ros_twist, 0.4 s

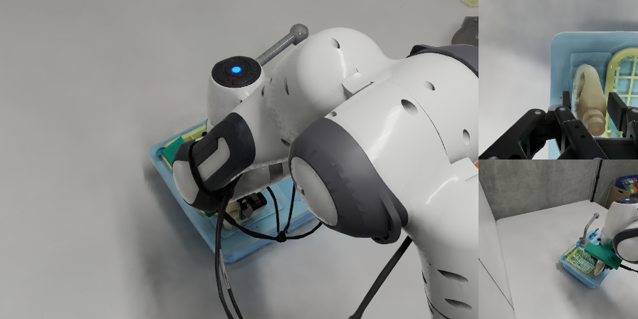R 503 170 159, -1 0 -100, 95 32 -1, 43. Camera -176 321 1316, 55 -12 -83, -23 -97 0

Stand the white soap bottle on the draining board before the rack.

twist: {linear: {x: 0.001, y: 0.000, z: 0.045}, angular: {x: 0.00, y: 0.01, z: 0.00}}
gripper: {position: 0.088}
